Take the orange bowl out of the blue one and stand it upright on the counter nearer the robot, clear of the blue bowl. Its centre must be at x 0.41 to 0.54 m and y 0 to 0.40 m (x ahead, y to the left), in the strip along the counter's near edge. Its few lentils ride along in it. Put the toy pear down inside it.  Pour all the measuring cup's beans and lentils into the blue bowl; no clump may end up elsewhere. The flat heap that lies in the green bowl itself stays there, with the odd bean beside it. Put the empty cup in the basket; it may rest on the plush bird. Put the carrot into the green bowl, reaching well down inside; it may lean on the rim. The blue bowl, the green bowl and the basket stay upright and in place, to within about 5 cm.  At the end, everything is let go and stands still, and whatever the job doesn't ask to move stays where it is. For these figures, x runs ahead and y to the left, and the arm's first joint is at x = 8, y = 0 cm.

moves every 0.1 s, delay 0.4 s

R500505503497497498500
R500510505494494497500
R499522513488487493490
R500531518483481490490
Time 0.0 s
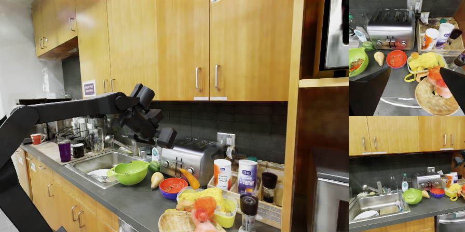C507 R488546401546565561579501439086

R499540524478474488488
R500544525475471486492
R500545527476468486485
R500545527477467487494
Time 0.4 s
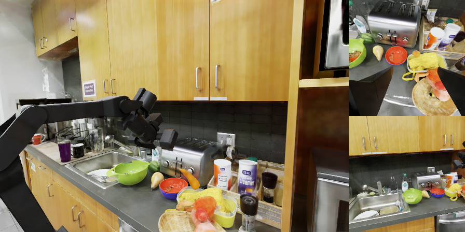C507 R487553404542569559586490450075

R500545527478466488485
R499546527479465489494
R499545527480465490484
R499545528480464490495
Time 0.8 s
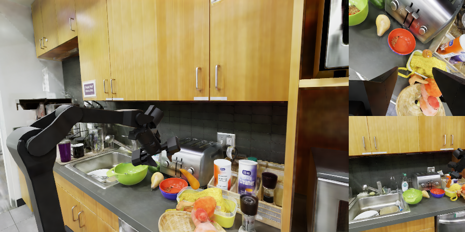C507 R487571413532581549594465497054

R500541525483466492487
R499537522485469494500
R500525515490479496492
R499515510494487498500
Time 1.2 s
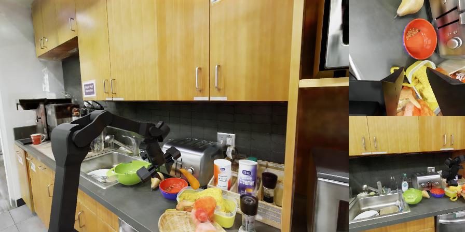C507 R486591423521590538576461552033

R500506505498494499500
R500501502
hold
hold
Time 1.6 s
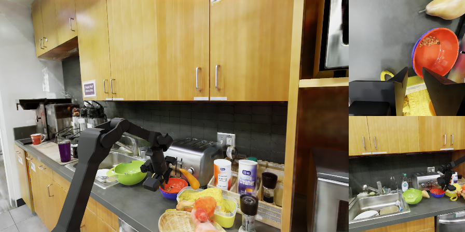C507 R485604429514595528548469582022

hold
hold
R502504502
R502509503
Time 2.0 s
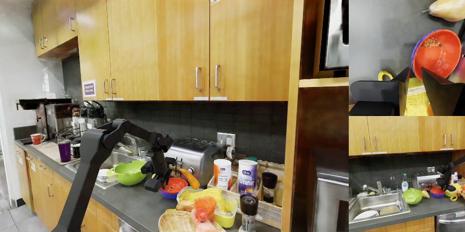C507 R486605430514595527545470584020

R503515504
R504518505
R503515505
R502511503
R500505501500500500480
R500503500500500500480
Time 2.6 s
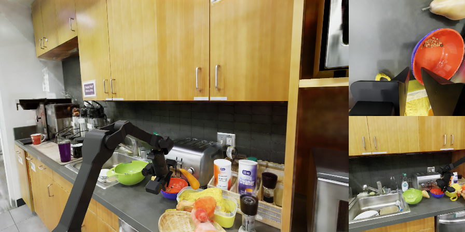C507 R486609431514595527545469584020

R501501500500500500492
hold
hold
hold
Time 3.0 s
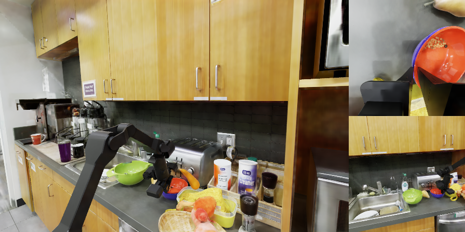C507 R487613432514595527545469584005

R499494499
R498487498
R493474494
R490465490
R489470492
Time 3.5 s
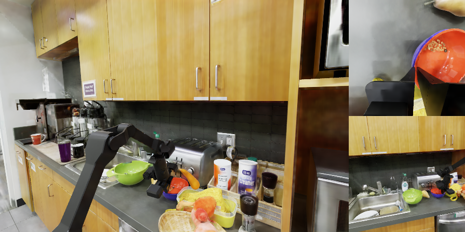C507 R487613432514595527545469584002

R492480493
R495491496
R499496499
hold
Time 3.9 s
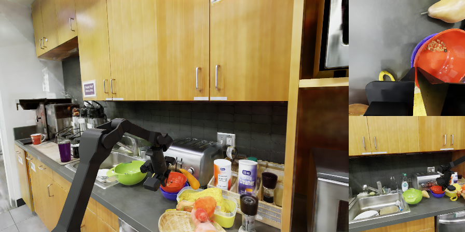C507 R484603429514595527545469584002

hold
hold
hold
R493501497
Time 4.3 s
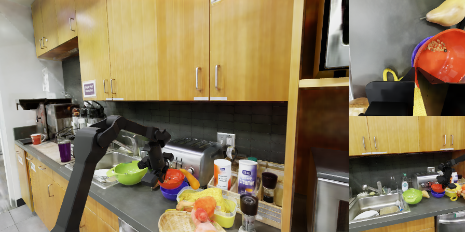C507 R483599428514595528545469584002

R487501494
R470501487
R457501482
R446506478500496501498
R442510477500491501498
R451519480499486500498
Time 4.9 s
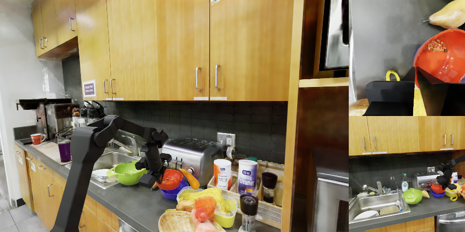C507 R479599426514595527545469584002

R462524486499483499498
R478529492500485499498
R487531496500489499498
R494524498500495499498
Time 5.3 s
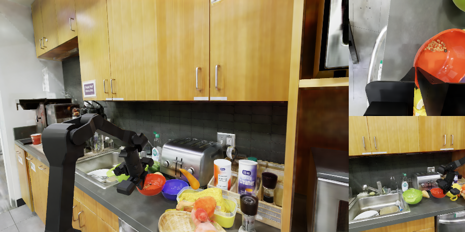C507 R458602418511595528539470587002

R496517499
R498507500
R499503500
hold
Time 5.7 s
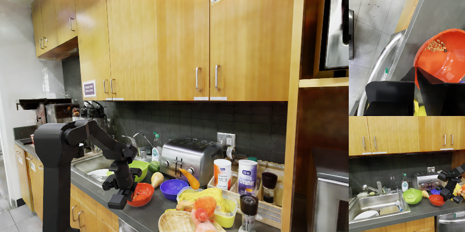C507 R450612414507595529522470593002

hold
R500501499500500500521
R500500499500500500521
R500501499500500500517
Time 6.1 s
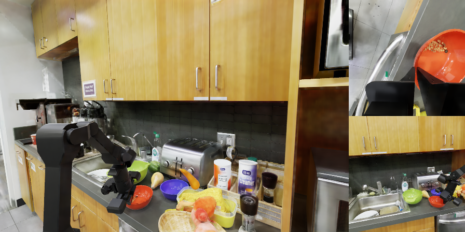C507 R449615414507595530521469593002

hold
hold
hold
hold
hold
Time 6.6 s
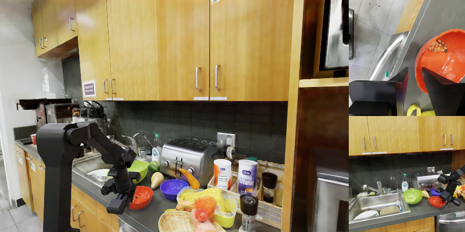C507 R449615414507595530521469593023

R500492500500501501500
R501485499
R507478512505510505510
R513476522508519509510
R520483539511528514518
R523491549512531517512
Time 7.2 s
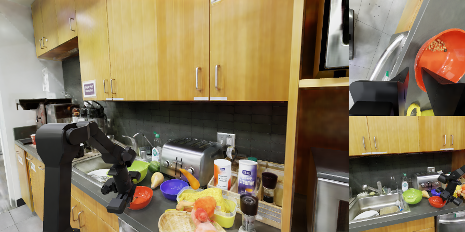C507 R449614414507595530522470593021

R525496554512533521520
R526496555512533523511
R526496556511531526520
R526496556510531528511
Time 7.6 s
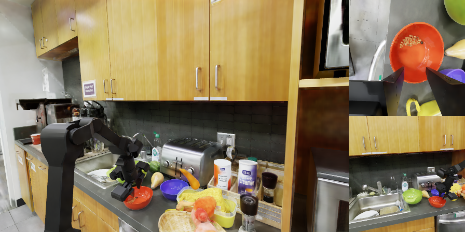C507 R455607425505592538551465578042

R523496552508527527517
R521497547506525526508
R515497533504516519510
R509498521502510513500
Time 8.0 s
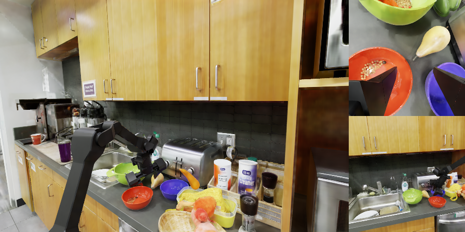C507 R465606448498586551589478540068

R504499509501504505500
R501500503
hold
hold
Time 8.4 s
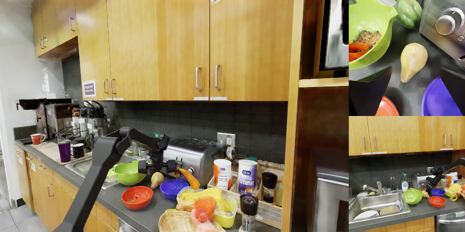C507 R473605465490580559599506509082

hold
R499506505
R497513510
R495522517
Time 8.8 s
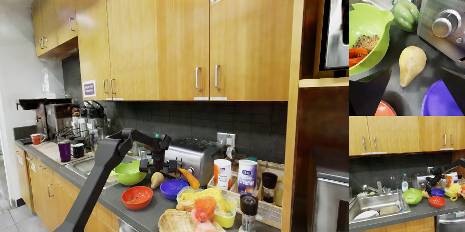C507 R473605467489579560599509507083

R495527522
R496521518
R497514511
R500505505500500500495
R500502502500500501495
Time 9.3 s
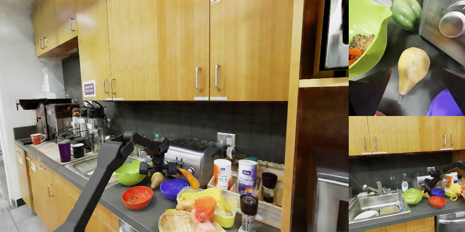C507 R472611471489579560599508508083

R500500501500500501493
R500500500500500500493
R499500500500500500493
R500500500500500500493
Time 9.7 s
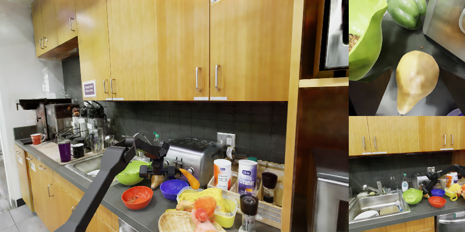C507 R471617475489580559599508508078

R500500500500500500493
R500500500500500500493
R500500500500500500493
R500500500500500500495
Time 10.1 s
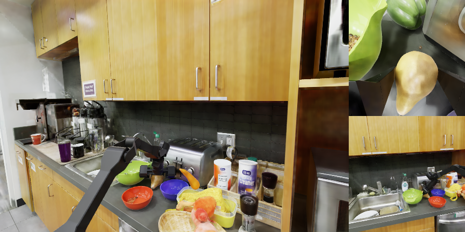C507 R471617475488580559599509508067

R499494497500500500495
R497490493500500500506
R494476486
R491467479
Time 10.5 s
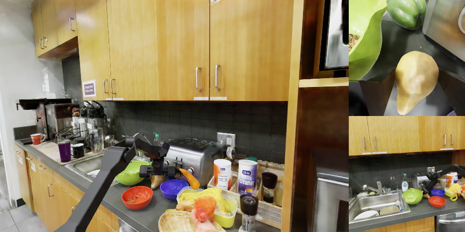C507 R471617475488580559599509508064

R488468474
R486476470500499500500
R482492460500498500500
R478503452500497500500
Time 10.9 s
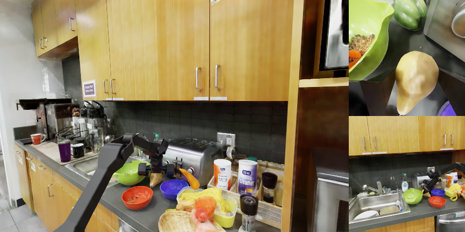C507 R469610471488580559599509508063

R477507451500497500500
R478506454500497500500
R484503468
R491502479
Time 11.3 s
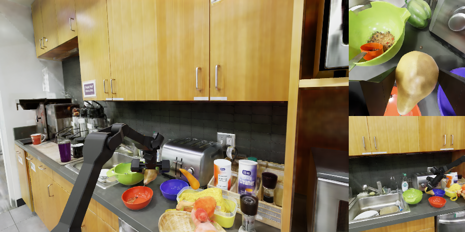C507 R463602457488580559599509509063

R496500491
R499499497
hold
hold
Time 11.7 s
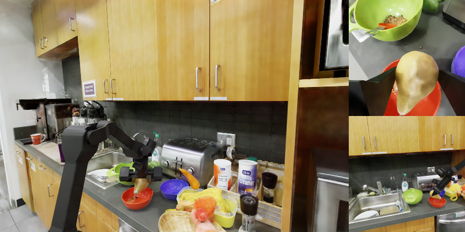C507 R456604442486579559599509512063

hold
R500506500
R499513500
R500523499
R499528498
R499523498
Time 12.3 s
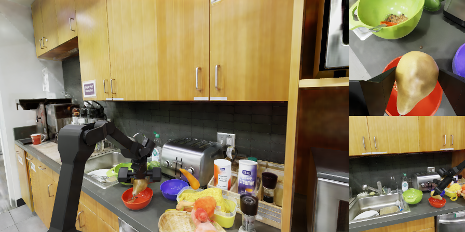C507 R455604440486579559599509512063

R500516498
R500506500
R500503500
hold
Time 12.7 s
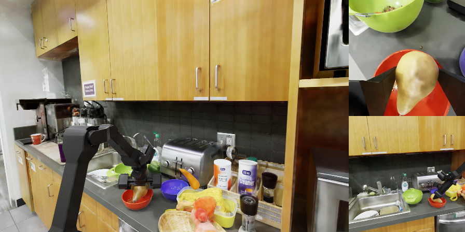C507 R455612439486579559599509512063

hold
hold
R500499500500500500520
R500499500500500500520
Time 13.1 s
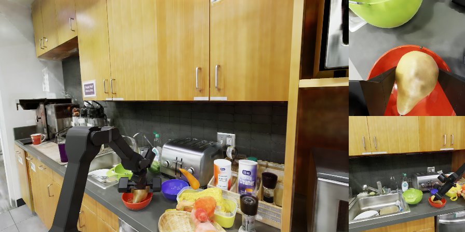C507 R455615439486579559599509512063

R500500499499500500511
hold
hold
hold
hold
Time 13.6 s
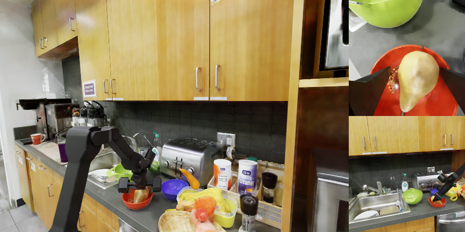C507 R455615439486579559599509512084

R500492500
R499484500
R495466503503502501496
R491453505506504503500
R478457515510507505484
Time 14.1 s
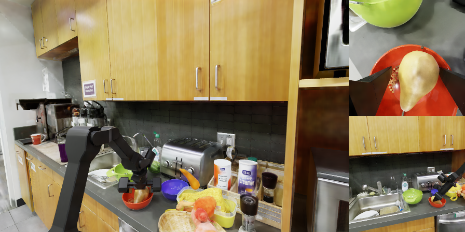C507 R455614439485580559599509512081

R467469523513510506490
R458478529514510507481
R457481531514511507493
R468486524510508505490
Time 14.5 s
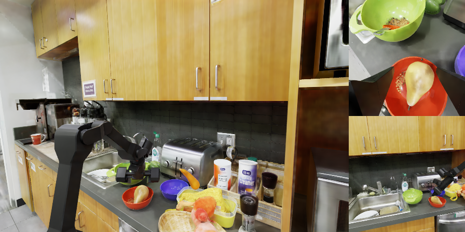C507 R452601441486576564599510509072

R479492515506505504500
R493497507503502501500
R498500502
hold
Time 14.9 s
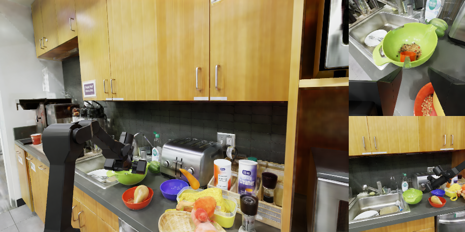C507 R437591453491562578598517498047

hold
hold
hold
hold
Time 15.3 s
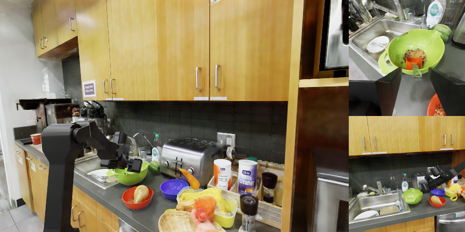C507 R433590456492558581598519496046

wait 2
R500506501
R501511503499499500500
R501519505499497499500
R501522507499496499500
R500518506499497499500
R500513504499498500500
R499504503500499500460
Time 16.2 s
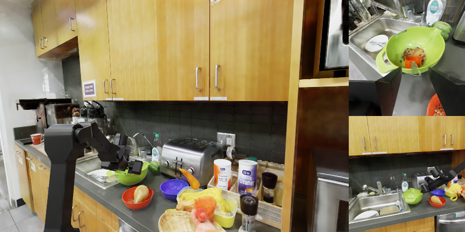C507 R433593457492559580598519496046

R500501502500500500460
R500500501500500500469
R500500500500500500485
R500500500500500500486
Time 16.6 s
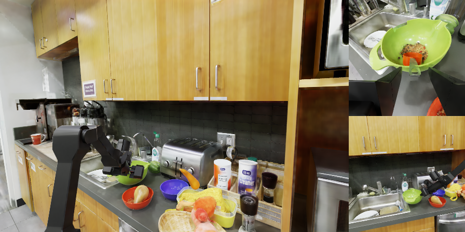C507 R434600458489560579598518500039

R500500500500500500486
hold
hold
hold
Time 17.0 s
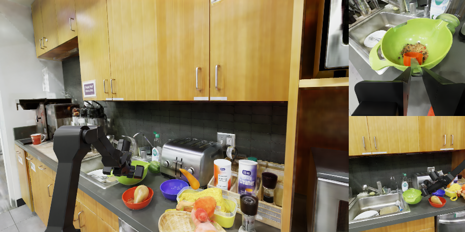C507 R433600458489560579598518500015

hold
R500494500
R500488500
R502470499501501500490
R503455497
R506446493503502499490
R510446490504504498490
R523462484504504493490
R534478479504503488490
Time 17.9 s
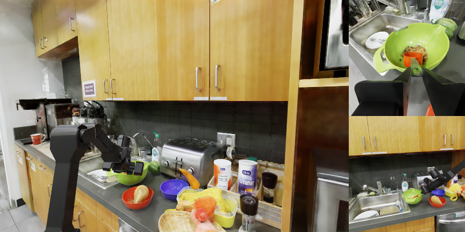C507 R434593458489560579598518500015

R547496473503502481490
R554503470503502477490
R557508469501502475490
R557511469500503474490
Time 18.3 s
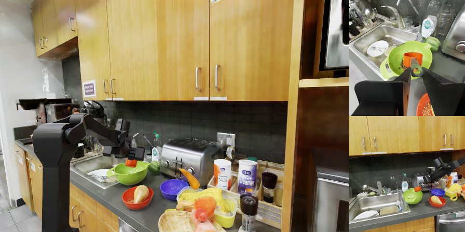C507 R440575454496557582599512496015

R555516470498503474490
R555519470497503474490
R550519473496503477490
R546518475495504479490
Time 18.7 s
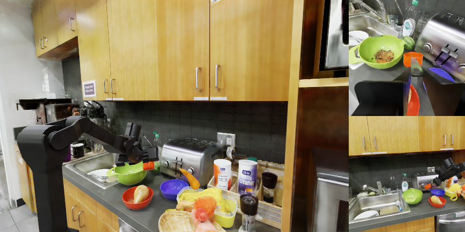C507 R462577442515553583598481494015

R532513483496503485490
R520508489497501490490
R508503496499500496490
R502500499
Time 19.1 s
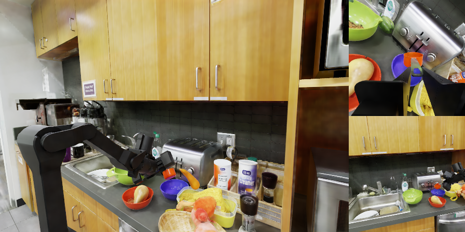C507 R483585430535548580586450493015

hold
hold
hold
hold
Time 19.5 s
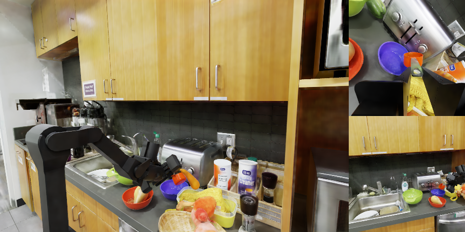C507 R491588426542547578579440494015

hold
R501503501497497495490
R501504503495495490490
R501511506488488478490
R501516509483483469490
R501518509481481465490
R500517508481482466490
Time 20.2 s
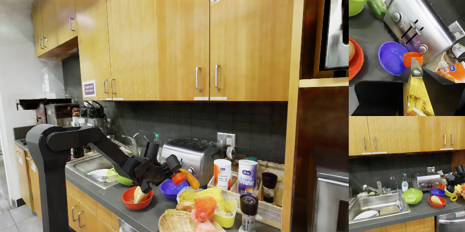C507 R491588426542547578577437496015

R499514506484484471490
R498510505487486475490
R498508504488488477490
R496508503487488477490
